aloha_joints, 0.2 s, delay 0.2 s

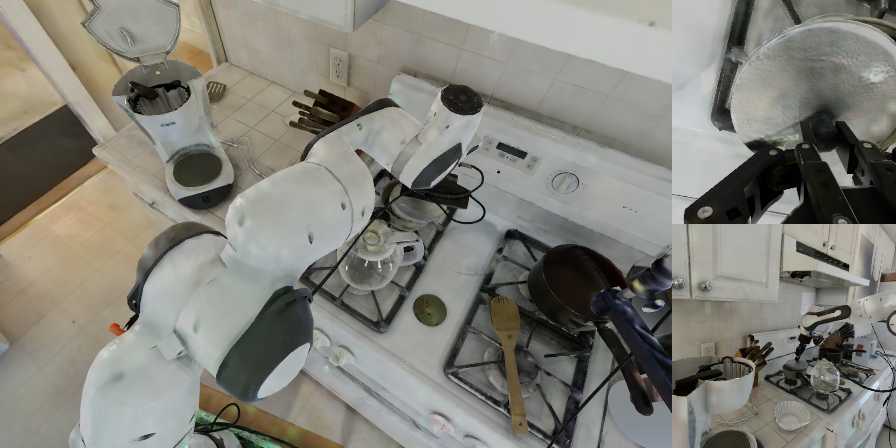R joints -21 28 -2 -83 9 124 -32, 711 -261 122, 25 3 -97, -11 99 0, 22. Camera 133 -242 779, 52 19 -83, 35 -94 0
[-0.363, 0.487, -0.028, -1.444, 0.165, 2.170, -0.553, 0.25]

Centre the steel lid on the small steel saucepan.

[-0.357, 0.474, -0.026, -1.441, 0.159, 2.155, -0.540, 0.00]
